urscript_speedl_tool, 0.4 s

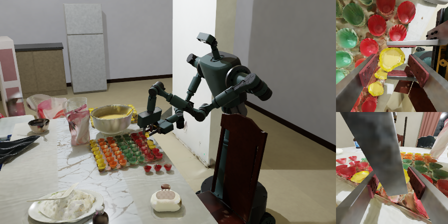R -120 756 1700, -71 15 -69, -70 0 71, 39. L -123 744 1695, -15 96 24, 72 -6 69, 47. Camera 827, 0 34 94, 100 0 0

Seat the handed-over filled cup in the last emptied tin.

speedl(in_tool([0.000, 0.000, 0.000, 0.00, 0.00, 0.00]), a=5) # right
rq_move(149) # right
speedl(in_tool([0.000, -0.002, 0.010, -0.01, 0.01, 0.00]), a=5) # left
rq_move(150) # left
